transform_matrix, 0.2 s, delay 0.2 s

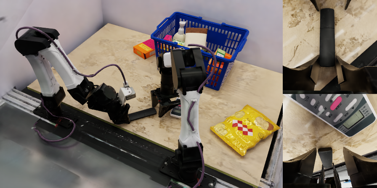R 236 -71 20, -7 -4 -100, -65 -76 8, 69. L 133 28 19, 63 -52 -57, -64 -77 -1, 38. Camera -598 -443 950, 65 35 -68, 48 -88 0
right matrix: 0.758 -0.648 -0.075 0.236 -0.652 -0.757 -0.042 -0.071 -0.029 0.081 -0.996 0.020; gripper: 0.069
left matrix: 0.438 -0.638 0.633 0.133 -0.370 -0.770 -0.520 0.028 0.819 -0.006 -0.573 0.019; gripper: 0.038

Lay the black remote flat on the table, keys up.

right matrix: 0.760 -0.649 -0.041 0.243 -0.650 -0.759 -0.030 -0.068 -0.012 0.050 -0.999 0.021; gripper: 0.070
left gripper: 0.000
